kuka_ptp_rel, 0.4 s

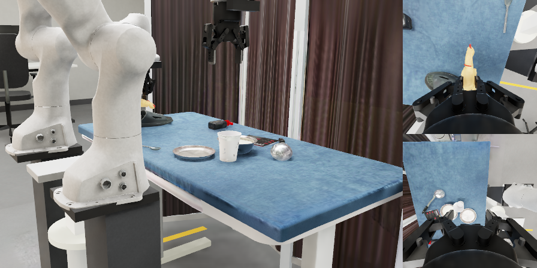R joints 0 -40 0 -154 -1 113 46, 328 -251 311, -1 -1 -100, -100 1 1, 85. L joints 18 -10 -8 -161 -3 151 49, 369 317 127, 0 0 -100, -99 -16 0, 27. Camera -395 -1111 377, 58 78 -24, 80 -60 1

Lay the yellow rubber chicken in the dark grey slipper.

L: PTP_REL {A1 6.40, A2 0.42, A3 0.13, A4 -0.07, A5 0.16, A6 0.22, A7 -22.89}
L: GRIP(0.0)
